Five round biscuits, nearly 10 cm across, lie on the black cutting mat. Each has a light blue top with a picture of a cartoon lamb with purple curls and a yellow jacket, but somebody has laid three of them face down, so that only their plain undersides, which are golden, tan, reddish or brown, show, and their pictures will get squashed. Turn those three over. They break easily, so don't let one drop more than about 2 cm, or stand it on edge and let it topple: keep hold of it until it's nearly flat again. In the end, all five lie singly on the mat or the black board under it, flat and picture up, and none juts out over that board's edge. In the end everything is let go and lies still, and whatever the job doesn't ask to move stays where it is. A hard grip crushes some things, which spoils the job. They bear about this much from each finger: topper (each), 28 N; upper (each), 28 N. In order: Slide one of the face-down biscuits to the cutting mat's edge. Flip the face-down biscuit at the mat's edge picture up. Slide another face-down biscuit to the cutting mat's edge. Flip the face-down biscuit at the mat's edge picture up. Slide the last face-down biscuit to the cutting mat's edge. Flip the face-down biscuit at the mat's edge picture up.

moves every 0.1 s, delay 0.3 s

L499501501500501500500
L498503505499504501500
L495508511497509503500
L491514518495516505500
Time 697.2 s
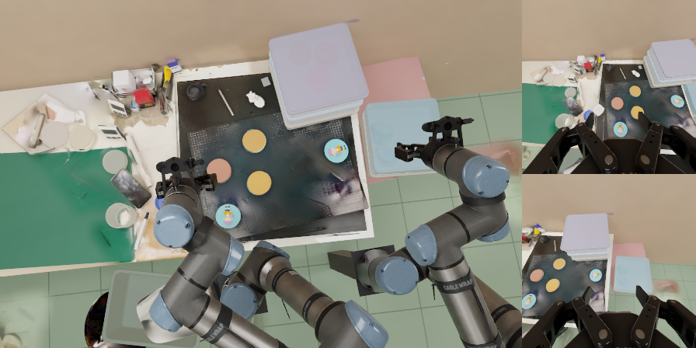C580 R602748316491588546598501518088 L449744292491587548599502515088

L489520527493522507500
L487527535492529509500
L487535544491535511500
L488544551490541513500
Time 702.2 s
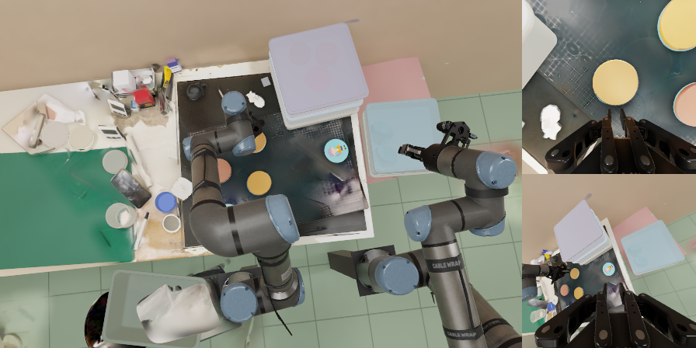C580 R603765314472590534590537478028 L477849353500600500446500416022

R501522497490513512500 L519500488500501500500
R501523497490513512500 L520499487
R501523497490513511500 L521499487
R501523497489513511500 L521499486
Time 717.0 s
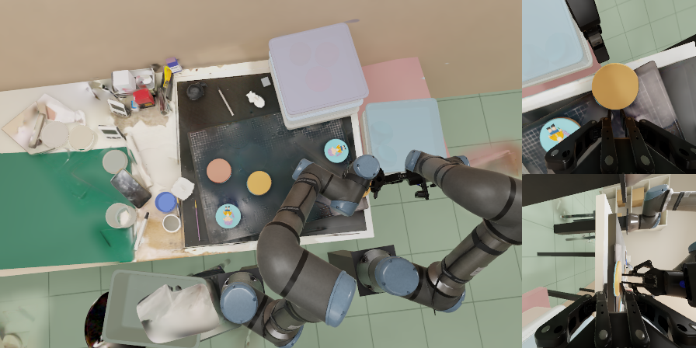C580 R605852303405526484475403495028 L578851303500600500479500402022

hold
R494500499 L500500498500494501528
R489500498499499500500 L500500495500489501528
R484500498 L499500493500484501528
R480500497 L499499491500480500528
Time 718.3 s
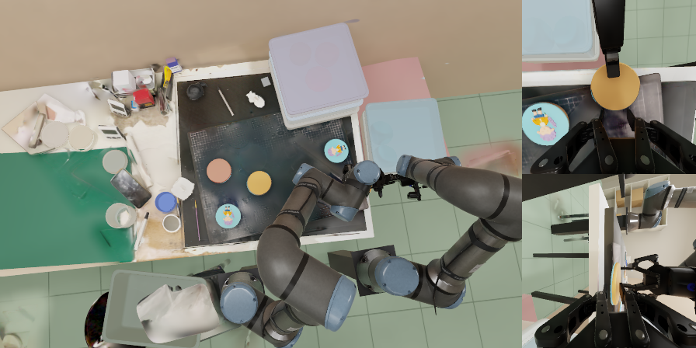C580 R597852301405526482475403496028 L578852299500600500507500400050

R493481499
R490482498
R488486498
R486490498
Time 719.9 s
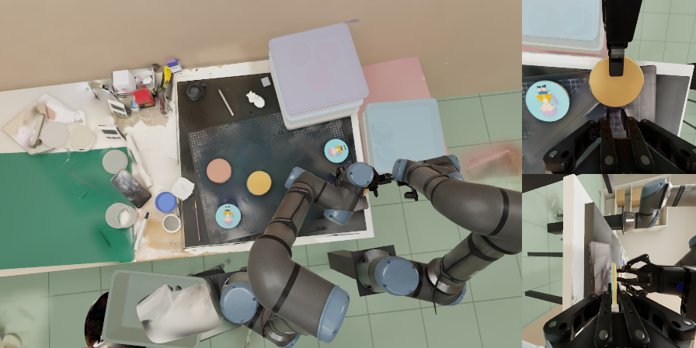C580 R590842300406528483473404493011 L571847296500600500518500402023

R496488500537486498500 L476500501500498500500
R497492500545482502500 L476501501
R499496500558475507500 L476501501500498500500
R499498500570469510500 L476501500500498500500
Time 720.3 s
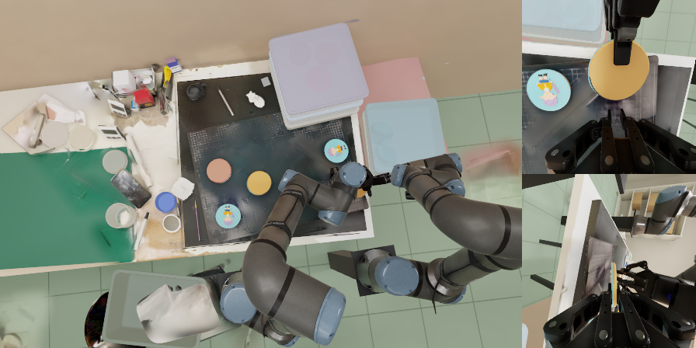C580 R589838300408536483468408476011 L566846296500600500519500402021

R500499500578465512500 L476500500501498500500
R500499500583463513500 L476500500501498500500
R500500500586461514500 L476500501501498500500
R500500500589460515500 L475500501500498500500
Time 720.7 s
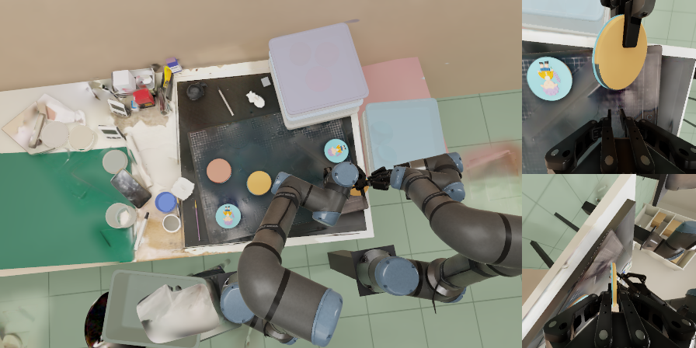C580 R588836300410540484482431430011 L559847296500600500521500402021

R500500500591459515500 L475501501
R500500500594457516500 L475501501500498500500
R500500500596457516500 L476501501
R500500500597456516500 L476501501500497500500
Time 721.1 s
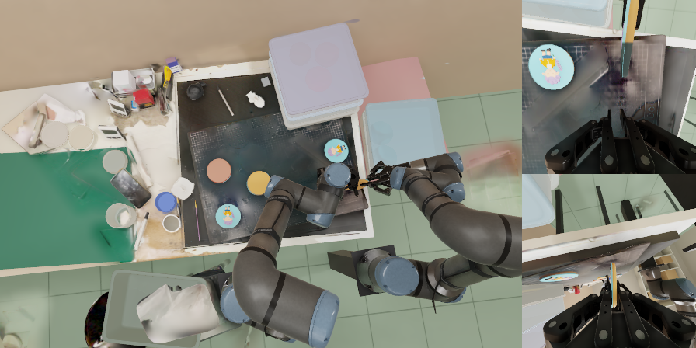C580 R588836300410541484512487402011 L554846296500600500523500403021

R500500500592459516500 L476500501
R500500500586461515500 L476500500
R494500499568469512500 L476500500500498500500
R488501498550477509500 L475500500
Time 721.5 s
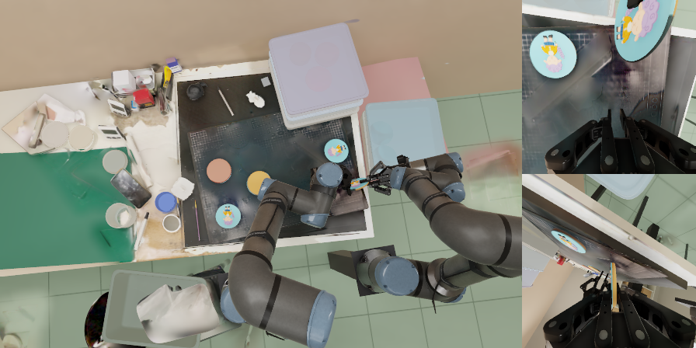C580 R588836300410541484536549421011 L548847296500600500525500403021

R483501496533484506500 L475500500500498500500
R479502495519490504500 L475501501
R477502494511494502500 L475501501500497500500
R479501495506496501500 L478501501
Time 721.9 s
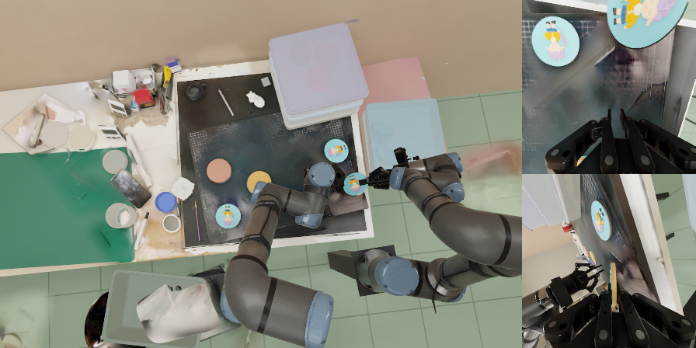C580 R587836300410540483544585470011 L542846296500600500526500404021

R478501495504497501500 L477501501
R478501495503497501500 L477500501
R477501495503497501500 L476500500500498500500
R477501494502497501500 L476500500
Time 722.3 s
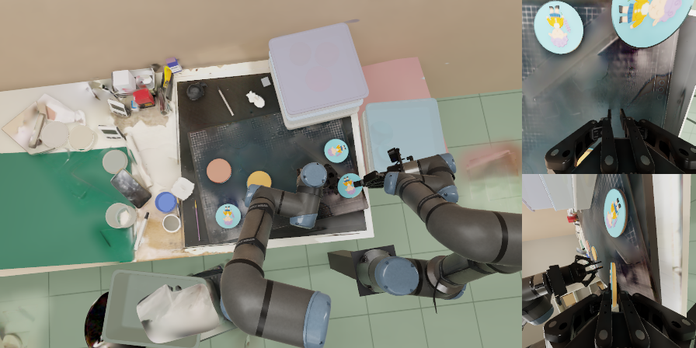C580 R582836298410540482543589483011 L536846296500600500528500404021

R476502494502497501500 L475500500500498500500
R479502494 L478500501
R478502494502498500500 L477501501500498500500
R478502494502498500500 L477501501
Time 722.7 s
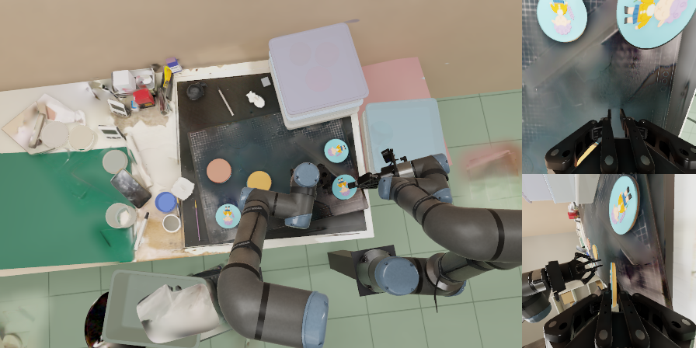C580 R577837297410540481543589487011 L531846296500600500530500405021

R477502494502498500500 L476501501501498500500
R476502494502497501500 L476500500501498500500
R476502494502497501500 L475500500500497500500
R478501494502497501500 L478500500
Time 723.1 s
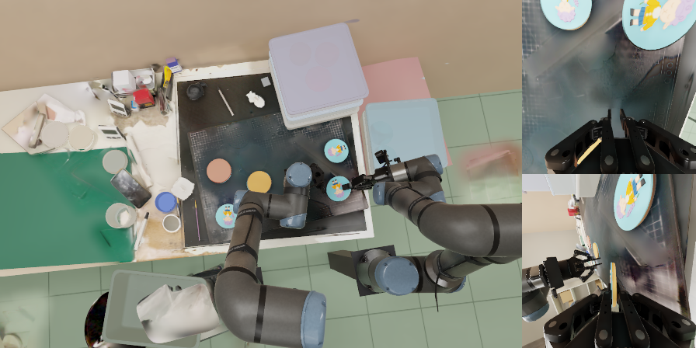C580 R572837296411540480543590489011 L525846296500600500531500405021

R478501494 L477500500
R478502494502498501500 L477501500500498500500
R478502494 L476501500
R477502494502497501500 L476501500500498500500
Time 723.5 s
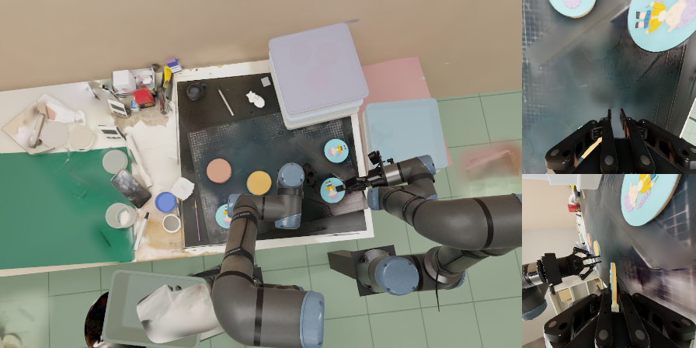C580 R567837294411540479543590491011 L520846296500600500533500406021

R476502494502497501500 L475500501
R478502494502497500500 L478500501
R478502494502497500500 L477500501500498500500
R478502494 L477500500
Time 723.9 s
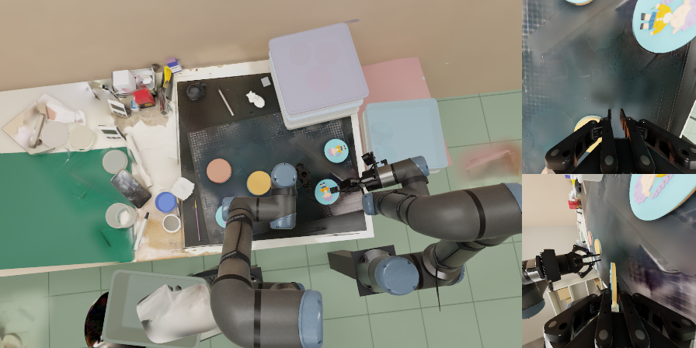C580 R561838293411540478542590494011 L514846295500600500535500406021

R478502494502498501500 L476501500500498500500
R477502494502498501500 L476501500500498500500
R476502494502497501500 L475501500
R479501494 L478500500500498500500
